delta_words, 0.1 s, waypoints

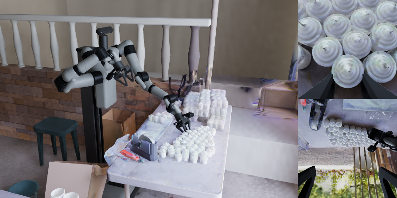R -116 457 1542, 54 82 -19, 34 -1 94, 89. L 246 805 1580, 43 77 -47, -72 -1 -69, 34. Camera 830, 0 34 94, 100 0 0

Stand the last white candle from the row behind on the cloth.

L left 12 up 22 away 15 tipaway 0 close 7
